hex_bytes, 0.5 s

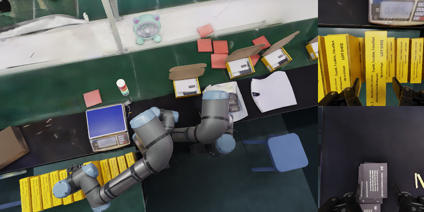R -28 1442 241, -3 100 -3, -31 2 95, 64. L -425 1203 -152, 0 100 0, 97 0 25, 67. Camera 1485, 1 97 25, 100 -1 0

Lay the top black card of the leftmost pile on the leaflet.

80B8018718038007F04388008008008008008003A9
